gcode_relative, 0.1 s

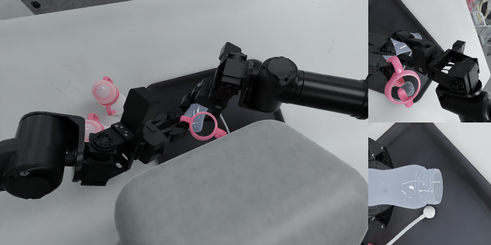R 306 -35 28, -12 33 -94, -49 -84 -23, 59. L 262 8 200, 30 -64 -70, -78 -60 21, 10. Camera 148 25 826, 17 -3 -98, -17 -99 0

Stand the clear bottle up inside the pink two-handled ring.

T1 G91 G1 X-0.3 Y-0.9 Z5.2 A1.4 B-0.9 C1.9 S18.4
T2 G91 G1 X0.0 Y0.0 Z0.0 A0.0 B0.0 C0.0 S0.0
